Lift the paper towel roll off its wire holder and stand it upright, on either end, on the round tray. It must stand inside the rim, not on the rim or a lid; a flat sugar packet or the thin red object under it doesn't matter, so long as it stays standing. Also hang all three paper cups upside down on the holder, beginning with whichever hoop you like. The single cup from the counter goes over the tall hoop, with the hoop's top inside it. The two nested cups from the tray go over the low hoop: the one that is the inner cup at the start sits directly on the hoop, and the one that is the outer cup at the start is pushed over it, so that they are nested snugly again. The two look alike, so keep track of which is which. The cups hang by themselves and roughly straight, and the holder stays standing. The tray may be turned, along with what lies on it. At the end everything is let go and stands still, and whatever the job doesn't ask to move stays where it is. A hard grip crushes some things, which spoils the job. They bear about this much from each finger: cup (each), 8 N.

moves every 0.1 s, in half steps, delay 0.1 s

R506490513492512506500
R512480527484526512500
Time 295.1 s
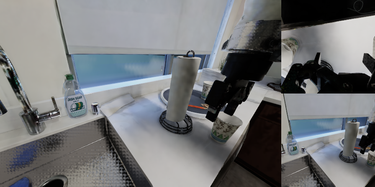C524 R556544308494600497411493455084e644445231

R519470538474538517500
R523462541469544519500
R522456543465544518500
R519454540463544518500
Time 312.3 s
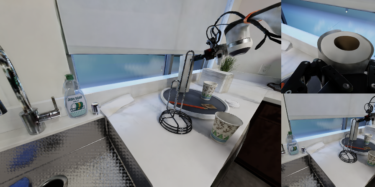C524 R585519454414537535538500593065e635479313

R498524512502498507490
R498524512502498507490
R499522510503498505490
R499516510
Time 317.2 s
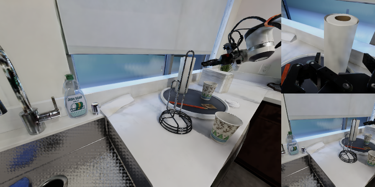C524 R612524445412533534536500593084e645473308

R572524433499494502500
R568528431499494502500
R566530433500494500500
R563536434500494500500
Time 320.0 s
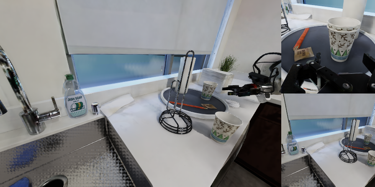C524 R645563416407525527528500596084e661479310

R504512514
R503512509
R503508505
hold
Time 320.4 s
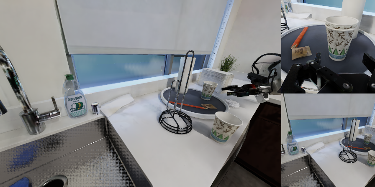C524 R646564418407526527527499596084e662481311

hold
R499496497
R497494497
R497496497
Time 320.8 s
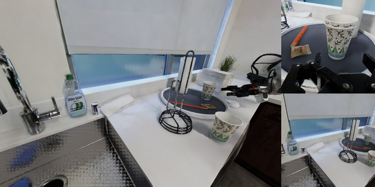C524 R646565418407526526527499596084e662482312

R497496497
R497496495
R499496496
R499496496
R499496496
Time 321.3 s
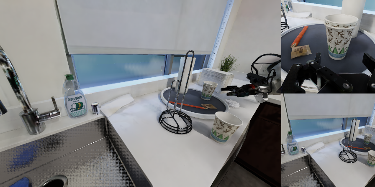C524 R646565418407526526527500596084e662482312

R499496496
R499496496
R499496496
R499496496
R499498496
R499500496
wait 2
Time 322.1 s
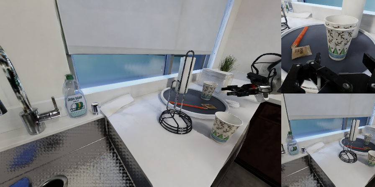C524 R646564418407526526527500596084e662482311

hold
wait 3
R474508515
R447514527
R440516531
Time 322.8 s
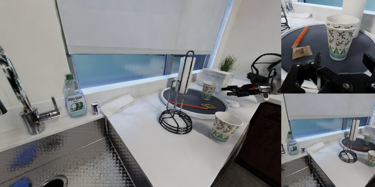C524 R645564418407526526527500596084e661481311

R423522536
R425522537
R432522537501504504500
R454516532500506506500
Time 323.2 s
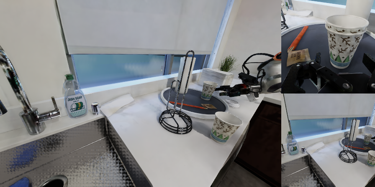C524 R634567420407529524524499597084e658481312

R464516533499508508500
R471514531499508508500
R471516531499508508500
R471516533500508506500
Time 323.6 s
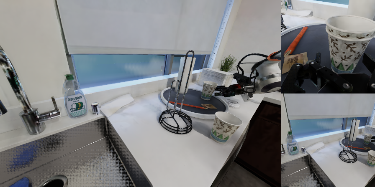C524 R628568422407529523524500597084e656482313

R473516531500508506500
R475516532500506506500
R478514531501506509500
R480514531501506509500
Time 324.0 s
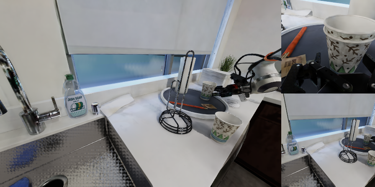C524 R624569422407529523524500597084e654482313

R481516532501508509500
R486514531500508506500
R491512529500506506500
R493510527502506507500
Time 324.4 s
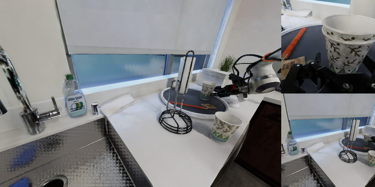C524 R622570423407529524525500597084e654482314

R496510526502506507500
R498510527502506507500
R498510527502506507500
R498510525501506504500
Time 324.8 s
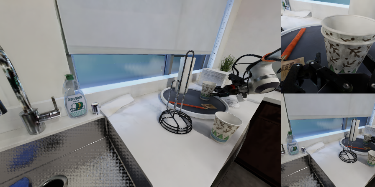C524 R622570424407528524526500597084e653482314

R498508520
R499504516
R499500510
R501496504
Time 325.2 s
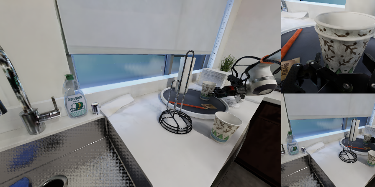C524 R621571426407526527528501596084e653484315

R502496501
hold
hold
R501500496
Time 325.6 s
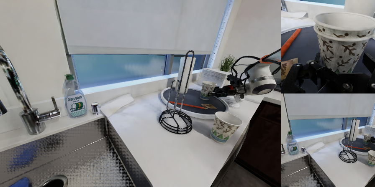C524 R621571427407526527528500596084e653485315

R501498496
R501500496
R501500496
R501500496
R501500496
R501500496
R501500496
R501500496
R501500496
R501500496
R501498492
R498496487
R498494487
R497494489
R497490491
R499490491
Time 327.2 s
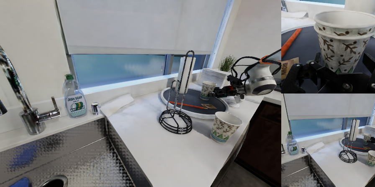C524 R621572426407526527528501596084e653485315

R499490491
R499490491
R499490491
R498492493
R499496496
hold
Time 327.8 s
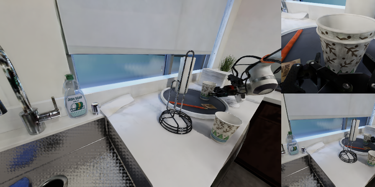C524 R621570425407526527528501596084e653483315

R498506499
R500506500
R499506502
R499504502
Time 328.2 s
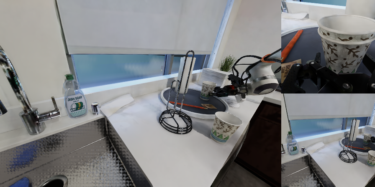C524 R621570425407526527528501596084e653483314

R499504502
R499504502
R497504501
R499504502
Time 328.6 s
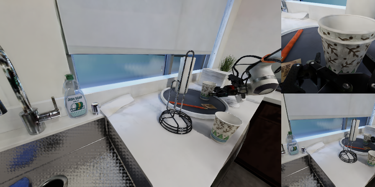C524 R621570425407526527528500596084e653483314

R499504502
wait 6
R499502502500498500488
R499502502500498500488
R499502502500498500488
hold
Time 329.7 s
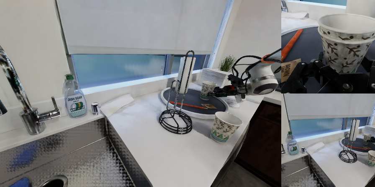C524 R621570425407526527528500596072e653483314

hold
hold
hold
hold
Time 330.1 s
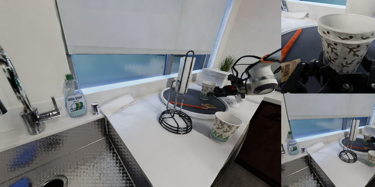C524 R621570425407526527528500596072e653483315

hold
hold
hold
hold
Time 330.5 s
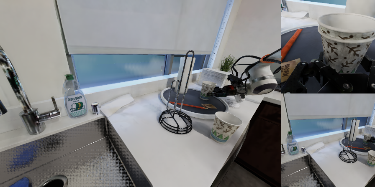C524 R621571425407527526527500596072e653484315

R501496498
R502494501
R502494501
R502494501
R502496501
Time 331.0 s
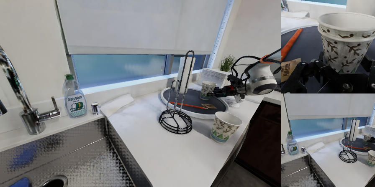C524 R621571425407526526527500596072e653484315

R503496499
hold
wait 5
R498498499499502502512
R498498499499502502512
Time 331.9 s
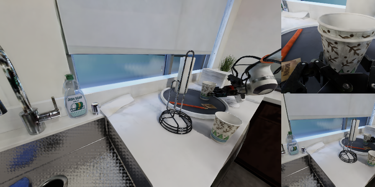C524 R621571425407526526527500596072e653484315

R498498499499502502512
hold
hold
hold
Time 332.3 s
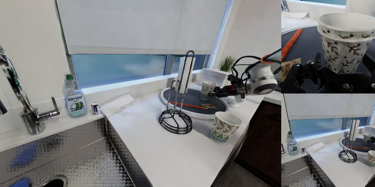C524 R621571425407526526527501596084e653484315

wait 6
R501496503
R499496502
R499496502
hold
hold
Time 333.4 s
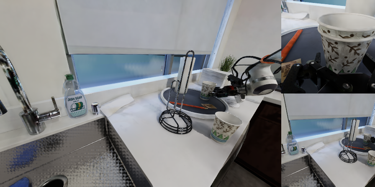C524 R621570425407525526527501596084e653484315

hold
hold
hold
hold
R500502500501500498488
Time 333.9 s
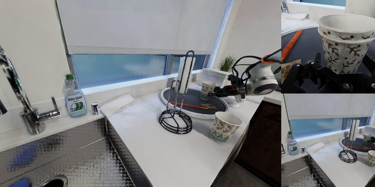C524 R621570425407525527528501596084e653483315

R500502500501500498488
R500502500501500498488
hold
hold
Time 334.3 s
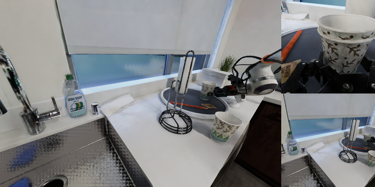C524 R621570425407525527528501596072e653483314

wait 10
R500468500
R500434500
R501418498
R501412496
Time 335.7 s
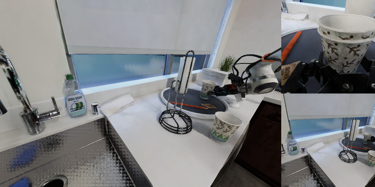C524 R621567426407525527528499596072e653482314

R502438492
R503468490494498500500
R503494490492498499500
R502506492492496499500
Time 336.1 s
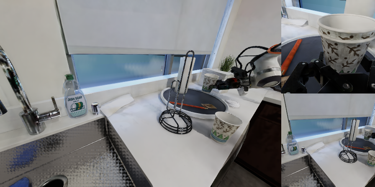C524 R621556426407524528529497596072e652477310

R502508492492496499500
R504504495492496498500
R503504497494496498500
hold
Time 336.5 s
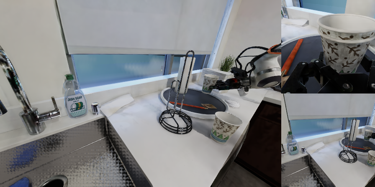C524 R621557425407525528528499596072e652476310

R504498501
R503496503
R503496505
R501498504
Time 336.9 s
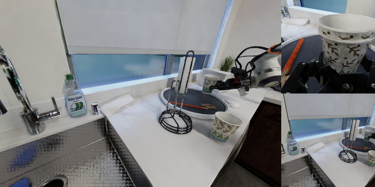C524 R621557425407526527528500596072e652476310

hold
R499504502
R499506502
R499506502
R501506503
R501504503
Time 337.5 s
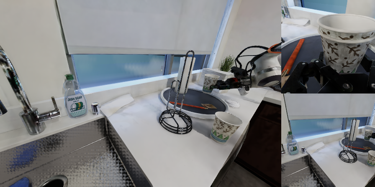C524 R621557425407526526527500596072e653477310

hold
hold
hold
hold
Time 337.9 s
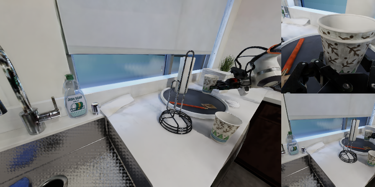C524 R621557425407526526527500596072e653477311

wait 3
R470492495514496502500
R442484490527492502500
R432482489531492501500
R416478488537492503500
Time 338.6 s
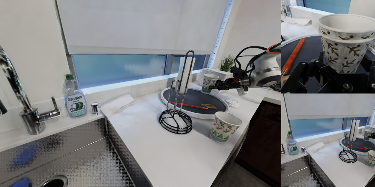C524 R618557425406525524523495597072e652477311

R408474485541494505500
R420472487538498506500
R417470484541498505500
R416466482542498505500
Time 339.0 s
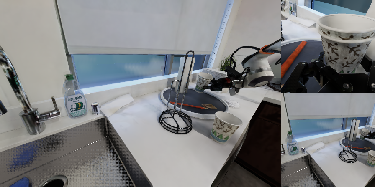C524 R606555424404520520515478596072e649477311

R426466483537500503500
R420464481539500504500
R416464482541500505500
R425466485537502503500
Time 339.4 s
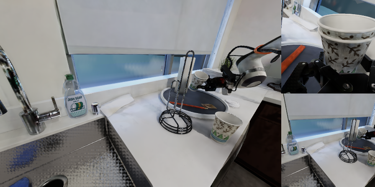C524 R595552422403514517510460591072e647477311

R421468485539502504500
R416468488541500503500
R426470489537502503500
R419470491539500504500
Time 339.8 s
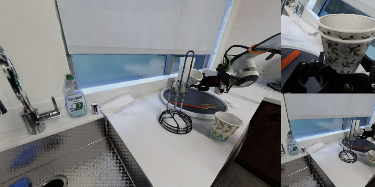C524 R583549420401510514506444583072e644476311

R413468495541500505500
R425470499537502503500
R419470504539500504500
R413470508543498503500
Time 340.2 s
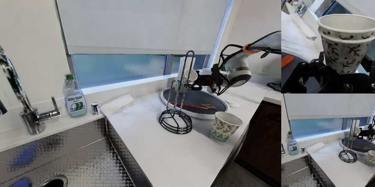C524 R573546419401506511504432573072e641476311

R425474510537500503500
R419478512541498505500
R412480512544498506500
R428486515536500507500
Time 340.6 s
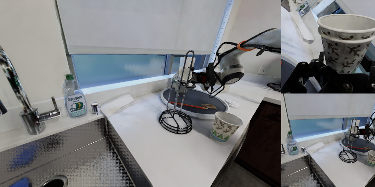C524 R561542417400504506500418557072e637477311

R420488512540498506500
R415486509544496508500
R410482499552494508500
R407482489554494509500
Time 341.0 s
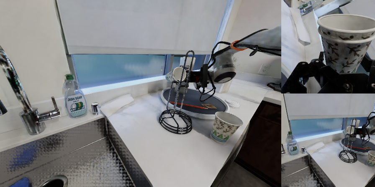C524 R550540416400502501498408539072e634479313

R416484473556494509500
R427486460556494507500
R447490448552496508500
R464494440544496508500
